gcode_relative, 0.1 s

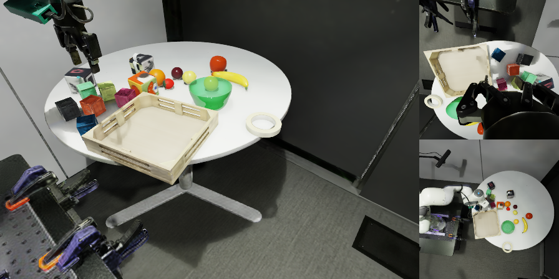R 440 228 209, -2 4 -100, -12 99 5, 77. Camera 190 -440 483, 57 50 -65, 65 -76 -1

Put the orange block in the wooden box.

G91 G1 X0.7 Y10.7 Z-6.7 A-0.2 B-0.3 C0.5 S78.0
